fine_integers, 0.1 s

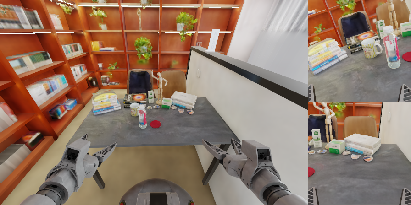R 212 -263 228, 92 0 -38, 1 -100 2, 119. L 211 257 236, 92 -1 -38, -12 -95 -28, 119. Base. Camera -113 25 649, 84 -1 -55, 0 -100 0
21168,-26282,22839,26038,253,17380,11891,21147,25652,23579,-24487,3882,-16409,11903,0,0,0

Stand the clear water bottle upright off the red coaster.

21161,-26282,22824,26042,252,17375,11891,21145,25653,23574,-24488,3882,-16407,11900,1009,157,9
